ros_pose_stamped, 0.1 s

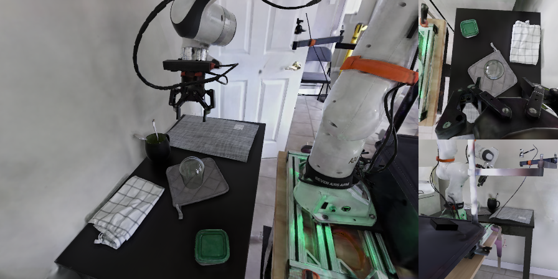R 422 -17 252, -4 42 -91, 100 7 -1, 88. Camera 177 513 572, 27 -78 -56, -95 -31 -3
pose: {position: {x: 0.4217, y: -0.0167, z: 0.2521}, orientation: {x: -0.667, y: -0.714, z: -0.144, w: 0.160}}
gripper: {position: 0.0876}

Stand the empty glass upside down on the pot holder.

pose: {position: {x: 0.4077, y: -0.0209, z: 0.2752}, orientation: {x: -0.679, y: -0.723, z: -0.086, w: 0.094}}
